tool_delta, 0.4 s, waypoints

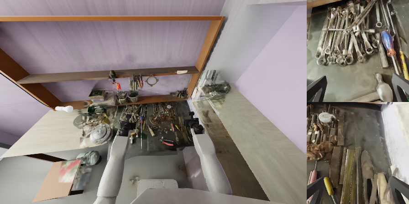R 344 725 446, 8 61 79, 99 -14 1, 89. L -229 749 429, -8 64 76, 99 14 -2, 89. Base. Camera 924, 0 73 69, 100 0 0

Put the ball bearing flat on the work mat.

R500500500500500500500 B521498500
